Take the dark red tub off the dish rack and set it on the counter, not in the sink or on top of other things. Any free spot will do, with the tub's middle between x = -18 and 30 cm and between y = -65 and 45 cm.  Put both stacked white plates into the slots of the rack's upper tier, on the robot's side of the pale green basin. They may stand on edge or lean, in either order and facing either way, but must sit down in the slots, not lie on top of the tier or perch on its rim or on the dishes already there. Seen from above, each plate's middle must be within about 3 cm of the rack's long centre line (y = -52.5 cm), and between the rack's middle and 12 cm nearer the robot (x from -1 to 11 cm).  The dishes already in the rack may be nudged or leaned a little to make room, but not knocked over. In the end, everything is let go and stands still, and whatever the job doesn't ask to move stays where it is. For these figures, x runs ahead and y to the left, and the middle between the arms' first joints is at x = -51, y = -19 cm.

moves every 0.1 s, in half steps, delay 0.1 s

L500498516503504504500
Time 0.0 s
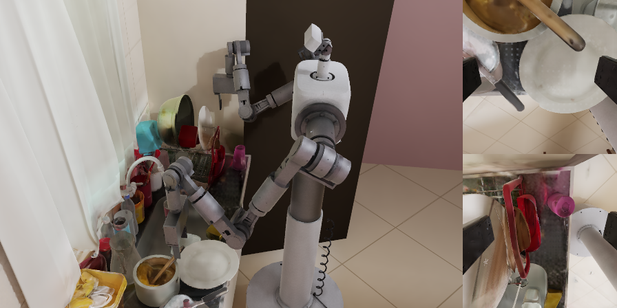C534 R500768754501600500599499484094e519748711 L455798546504600502514498599094e508771533

L500496530507506507500
L500494555512510512500
L500494573514514516500
L499492595517520520494
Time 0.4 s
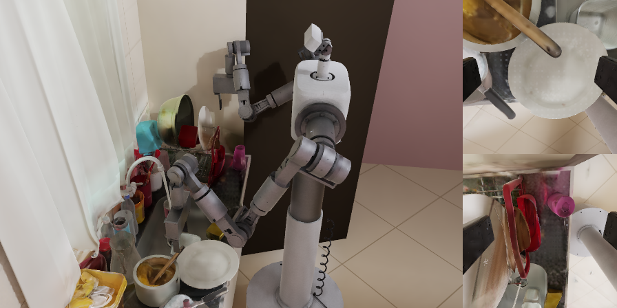C534 R500768754501600500599499484094e519748711 L455797557496600509521492597094e510773537

L499490611521524523494
L500488617524524525494
L502488617521524523500
L500488617521524523495
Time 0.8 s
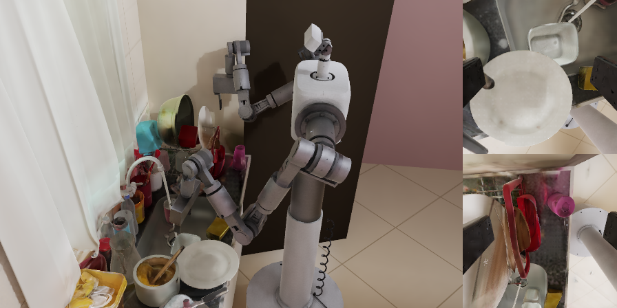C534 R500768754501600500599499484094e519748711 L454794582482595527541483590086e517777545

L500490617524524525500
L502490617524524525495
L502490617521522523500e542520522
L501486619523522523495e530518496
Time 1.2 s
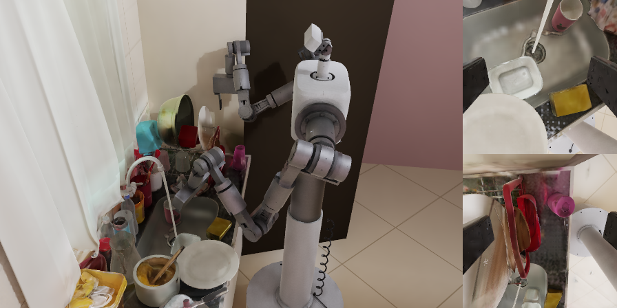C534 R500768754501600500599499484094e519748711 L453791608471584546559478578079e525781551

L502490613522524525500
L502490613522524525500
L502488615521524523500e516510486
L502488615521522523494e505506479
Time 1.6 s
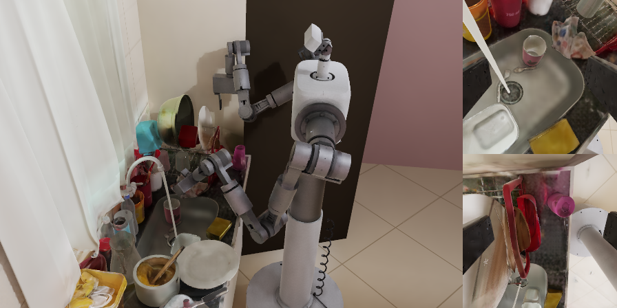C534 R500768754501600500599499484094e519748711 L453788633467569564576479562076e531784552

L501490611521522523494
L502488613523524523494
L500486615523524523500e489498493
L500486615521522523495e477492491
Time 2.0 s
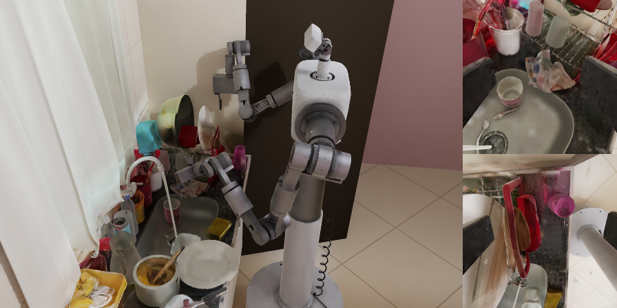C534 R500768754501600500599499484094e519748711 L454786658469551580588485544068e530784551

L499488611522522525500
L500486615524524525495
L500486615523524523500
L500486597519520520500
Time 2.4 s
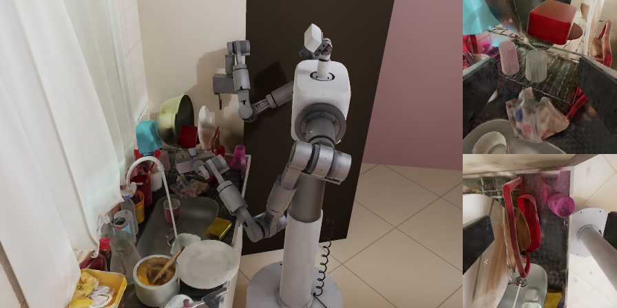C534 R500768754501600500599499484094e519748711 L454784682476532592596497526062e523780552

L497486581516516516500e434460505
L498488559512512512500e439462498
L495490539509508509500
L499496518505504503500
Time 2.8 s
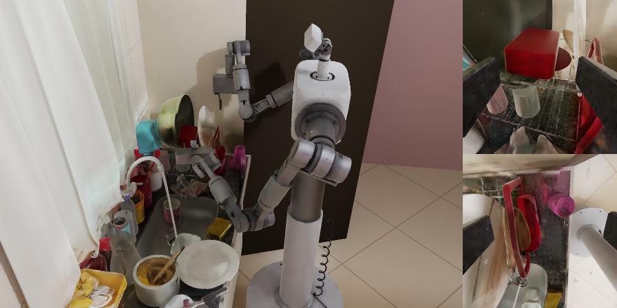C534 R500768754501600500599499484094e519748711 L454782696483521596598505517061e514774555

L499498504
hold
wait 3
L500502500498502512500
L500506502493504523500
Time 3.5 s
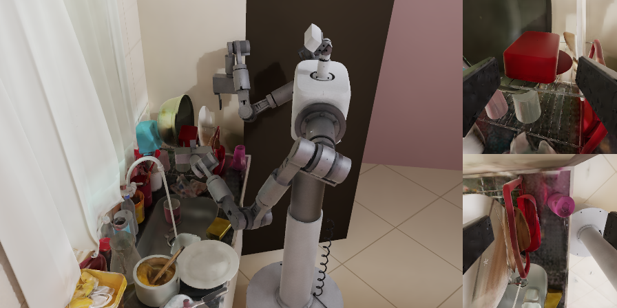C534 R500768754501600500599499484094e519748711 L454782697483521596599508515061e511772555

L501512504489508538500
L501516506487512548500
L501520506483516563510
L499522508480518575510
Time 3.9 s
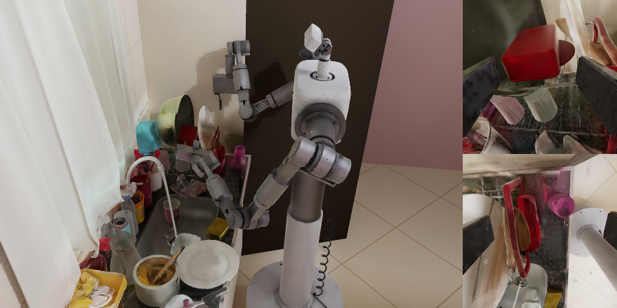C534 R500768754501600500599499484094e519748711 L455785699483524596590544505067e508770554

L499526508479518580511e501500510
L501526510477518580507e514508516
L504524514478516574509
L500524514480516573507
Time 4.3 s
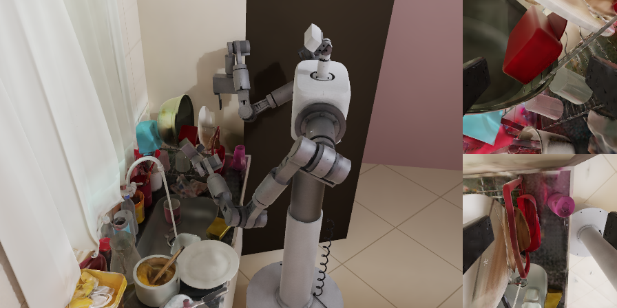C534 R500768754501600500599499484094e519748711 L454790700479529593549586484083e506768556

L497520519483516565508
L495518523484514557506e510500529
L489510536491508538500e512496545
L488504546496504517500
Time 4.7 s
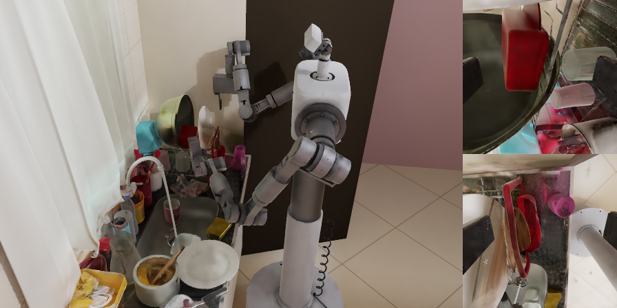C534 R500768754501600500599499484094e519748711 L453794706476530592509595471090e506766561

L483502553499502506500
L480496557
L485502538e497472549
L491508521e506488531
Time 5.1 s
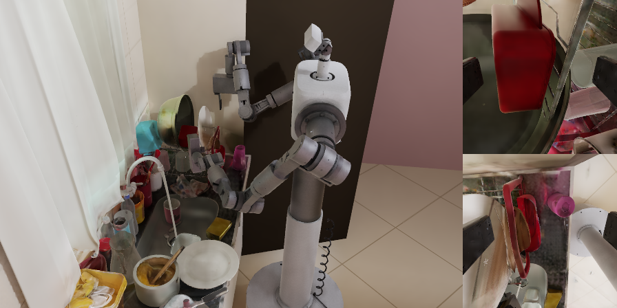C534 R500768754501600500599499484094e519748711 L449794716476530592504595470090e504761571

L497512510
L500512502
L500508500
L500506500
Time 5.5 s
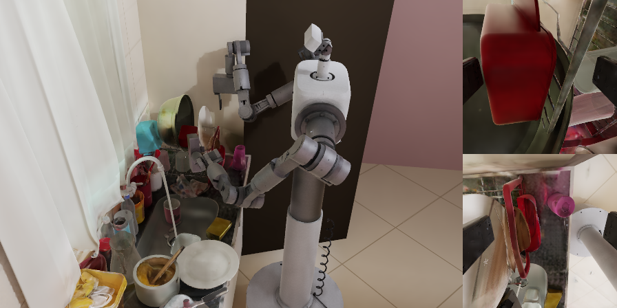C534 R500768754501600500599499484094e519748711 L450798717476530592506595471090e505759574

Le515510506
Le515512506
hold
hold
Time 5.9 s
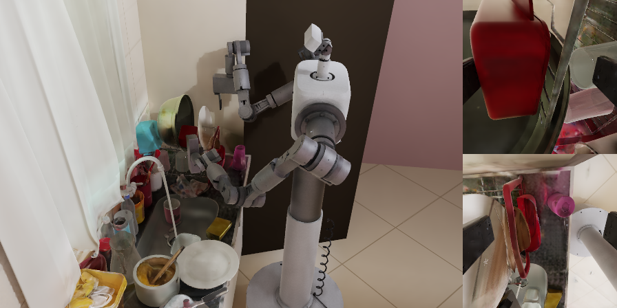C534 R500768754501600500599499484094e519748711 L448798716476530592505595470090e505760574

hold
hold
hold
L500502500
hold
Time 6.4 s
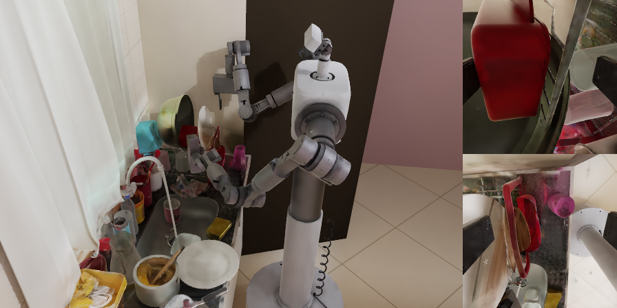C534 R500768754501600500599499484094e519748711 L449798717476530592505595470091e506760575

L500502500e515510508
L498504500e518510510
L502504502
L502502502
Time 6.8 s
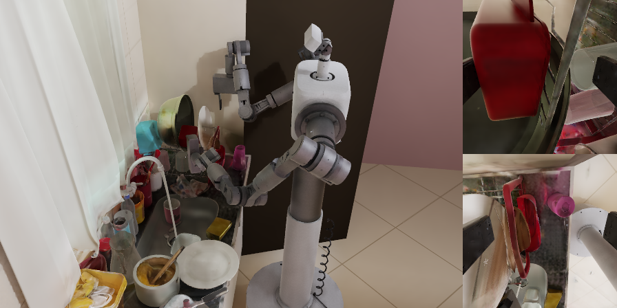C534 R500768754501600500599499484094e519748711 L449798717476530592505595471091e507761576

L500504500
hold
hold
hold
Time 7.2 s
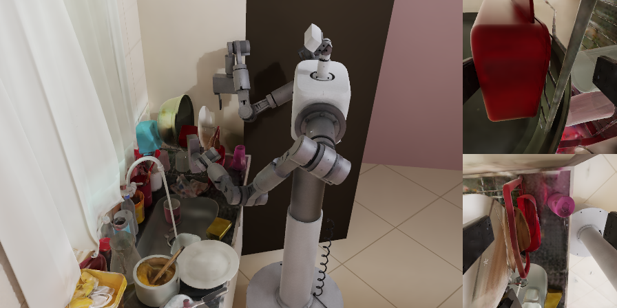C534 R500768754501600500599499484094e519748711 L449798717476529592506596471091e508761576

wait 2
L502502500
L502504500e513508504
L508502497e522518501
L519504493
L521504491
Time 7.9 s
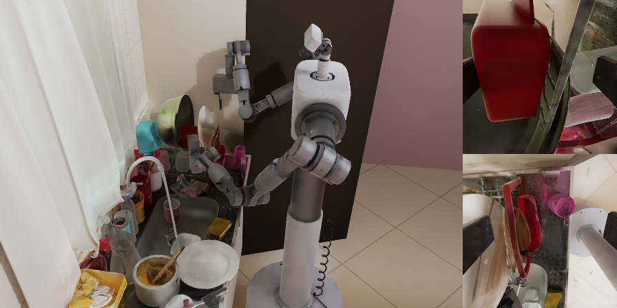C534 R500768754501600500599499484094e519748711 L451798717476529593506596471091e511764576

L519506489
L512506488
L509506489
L507504491
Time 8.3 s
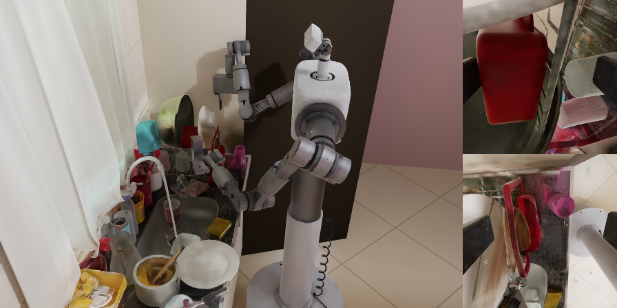C534 R500768754501600500599499484094e519748711 L454799715476529593505596471091e515768574

L505502493
L503502495
hold
hold
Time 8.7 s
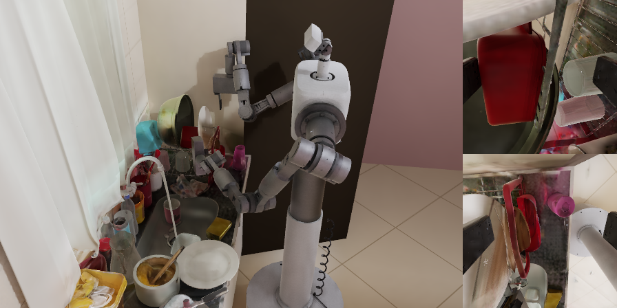C534 R500768754501600500599499484094e519748711 L455799714476529593505596471091e516769573

hold
L500496500
L500492500
L500486498
L500482498
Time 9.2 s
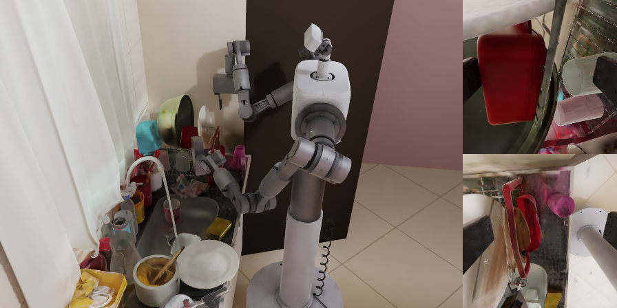C534 R500768754501600500599499484094e519748711 L455798713476530592506595470091e516770572

L498486474
L499494448
L498494446505494479500e497518448
L498488458510490458500e496512460
